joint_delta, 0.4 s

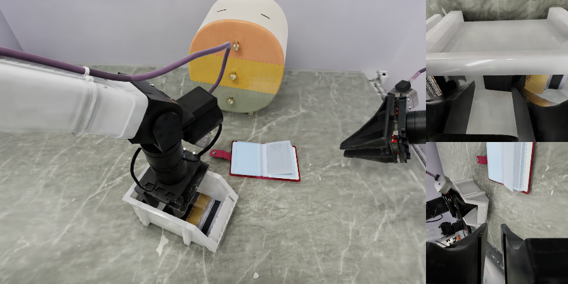R joints -22 97 63 -46 -56 -1, 315 -282 127, 40 73 -55, -7 -57 -82, 19. L joints -47 110 73 -46 -4 -20, 235 56 28, 14 -5 -99, -43 -90 -2, 46. Camera -14 -20 501, 66 -1 -75, 1 -100 3

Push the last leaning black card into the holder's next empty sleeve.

R500500500500500500501 L502464528458518495508
